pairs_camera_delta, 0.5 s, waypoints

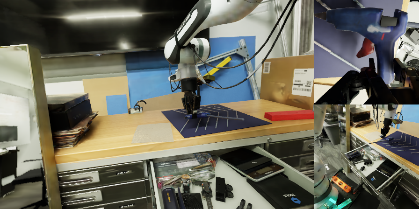R 160 52 697, 11 99 1, 28 -2 -96, 31. Camera 298, -7 -97 -23

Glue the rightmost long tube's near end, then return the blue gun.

position x=-175 y=+28 z=-4 rotation rx=+9.9 ry=+0.1 rz=+1.6 grip=-31
